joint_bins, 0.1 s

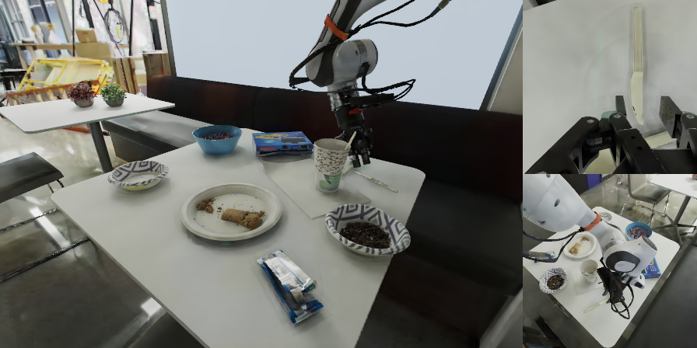R joints -7 55 -23 -93 18 114 -18, 462 -254 38, -47 18 -86, 35 94 0, 39. Camera 268 471 345, 55 -70 -45, -79 -62 0

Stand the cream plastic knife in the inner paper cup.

128 128 128 127 128 129 128 112
